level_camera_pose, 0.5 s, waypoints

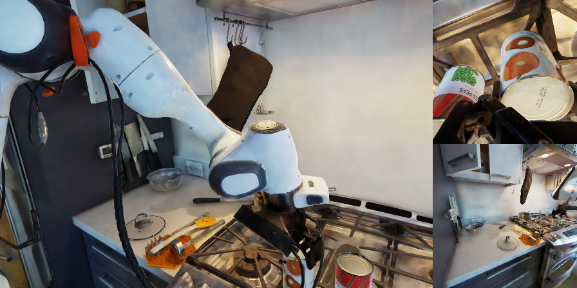R 162 432 531, 22 97 14, -52 0 85, 73. Camera 568, -2 26 97, 100 8 0
R541608383522597514448500585073

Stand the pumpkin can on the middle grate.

R545608385523596514446500584033
